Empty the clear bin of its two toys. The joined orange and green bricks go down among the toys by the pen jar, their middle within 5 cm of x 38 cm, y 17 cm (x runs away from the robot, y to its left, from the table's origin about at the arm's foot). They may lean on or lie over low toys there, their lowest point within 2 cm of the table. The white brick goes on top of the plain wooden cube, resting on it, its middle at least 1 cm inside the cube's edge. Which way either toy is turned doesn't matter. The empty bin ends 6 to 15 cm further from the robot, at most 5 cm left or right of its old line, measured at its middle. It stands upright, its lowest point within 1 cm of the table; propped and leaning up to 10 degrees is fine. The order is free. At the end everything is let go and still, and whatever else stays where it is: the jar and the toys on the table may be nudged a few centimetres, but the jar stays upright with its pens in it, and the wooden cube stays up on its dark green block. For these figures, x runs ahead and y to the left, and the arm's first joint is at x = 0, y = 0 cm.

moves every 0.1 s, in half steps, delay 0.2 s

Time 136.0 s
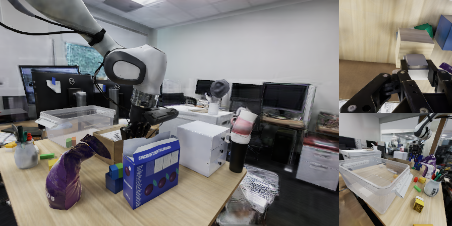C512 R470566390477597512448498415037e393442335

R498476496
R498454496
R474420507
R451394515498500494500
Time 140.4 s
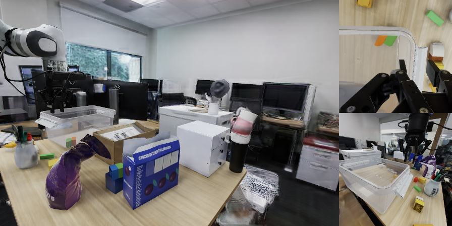C512 R375546433496600502449499414035e363433323

R489496511496502492500
R488496509496502492500
R494496504496502492500
R498498502496502492500
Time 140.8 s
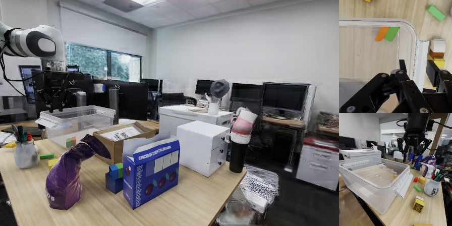C512 R372546435496600501449499414035e363433324

R502498500496502492500
R504498500498502492500
R504496500498502492500
R504496500498502492500
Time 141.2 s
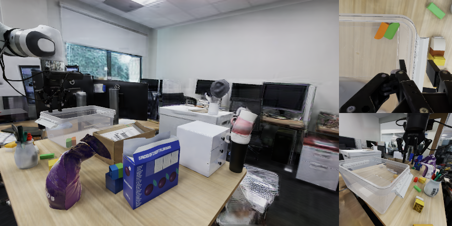C512 R372546435497600501449499414035e363433325

R504496500498502494500
hold
R504500500
R504500500
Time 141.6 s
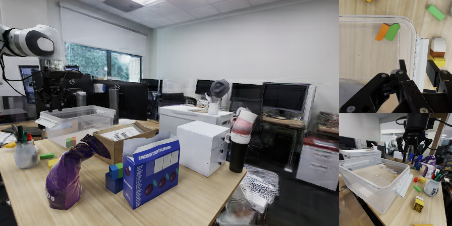C512 R372545435500600500449500414035e363433325

hold
hold
hold
hold
